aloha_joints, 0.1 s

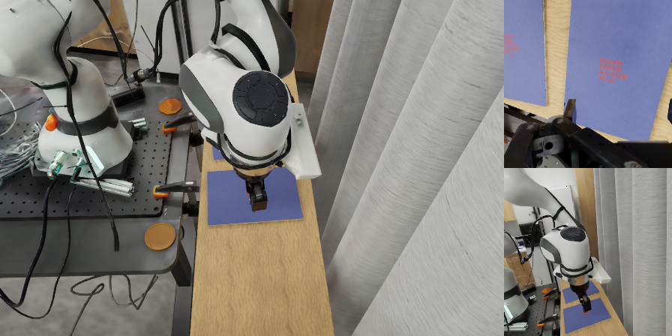R joints -31 3 0 -149 25 137 119, 350 -160 122, -3 34 -94, 16 -93 -34, 88. Camera 340 -615 748, 2 62 -79, 100 -3 0
[-0.542, 0.057, 0.002, -2.593, 0.429, 2.399, 2.074, 1.00]

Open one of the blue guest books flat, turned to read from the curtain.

[-0.550, 0.097, -0.010, -2.560, 0.451, 2.406, 2.133, 1.00]
